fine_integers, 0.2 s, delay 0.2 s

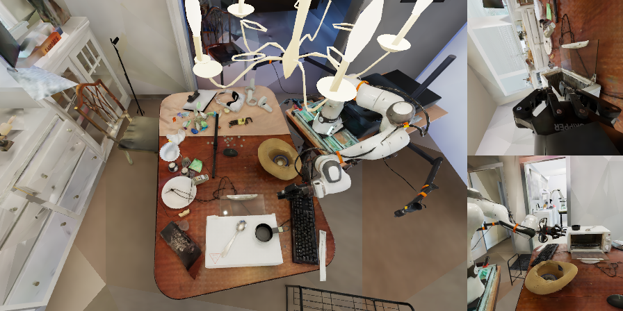R 606 339 223, 92 -30 -25, -16 28 -95, 27. Camera 991 578 1195, -24 -49 -84, -90 43 0
60551,33866,22277,-9787,17272,-11425,2694

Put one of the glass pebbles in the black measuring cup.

60091,28299,20433,-9241,19424,-10335,2642
